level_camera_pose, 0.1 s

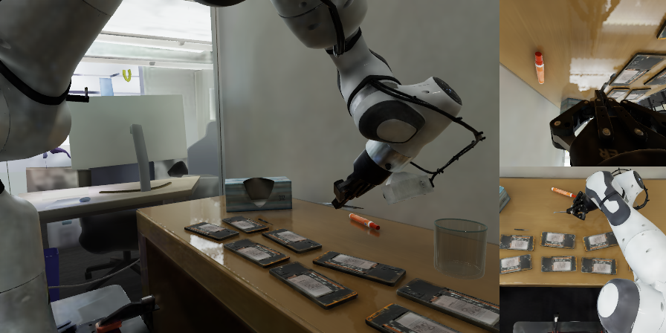R 209 183 783, -39 70 59, -83 0 -55, 5. Camera 272, 0 11 99, 100 4 0
R552546446461570559417500445005

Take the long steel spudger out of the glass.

R551550449450565557424500435000
